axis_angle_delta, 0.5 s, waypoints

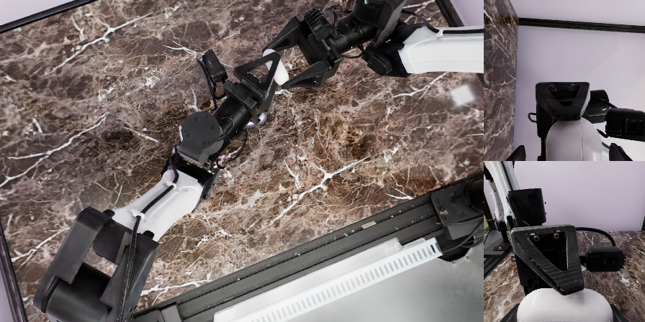R 356 -70 190, -9 100 -3, 100 9 -4, 69. L 356 -61 188, 47 -88 8, 3 10 99, 67. Camera 126 91 766, 17 -7 -98, -37 -93 0

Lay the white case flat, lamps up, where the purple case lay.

right position: 0.2 -0.1 0.0; rotation: 0.07 -0.62 -0.78 0.7; gripper: 6.4
left position: 0.1 0.0 0.7; rotation: -0.52 -0.41 0.75 2.8; gripper: 6.6
